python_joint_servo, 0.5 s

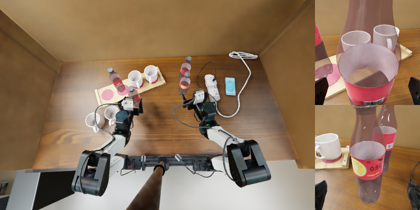R joints 13 86 25 47 -5 -1, 396 -139 158, 92 32 -23, 33 -95 0, 93. L joints -8 77 14 48 -1 1, 361 201 141, 96 -12 -25, -12 -99 0, 93. Camera 56 25 879, 34 4 -94, 1 -100 -4
right.servo_j([0.231, 1.495, 0.437, 0.823, -0.092, -0.017])
right.gripper.move(0.093)
left.servo_j([-0.136, 1.341, 0.251, 0.836, -0.014, 0.010])
left.gripper.move(0.093)

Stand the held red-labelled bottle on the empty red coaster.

right.gripper.move(0.094)
left.servo_j([-0.129, 1.443, 0.322, 0.892, 0.001, 0.014])
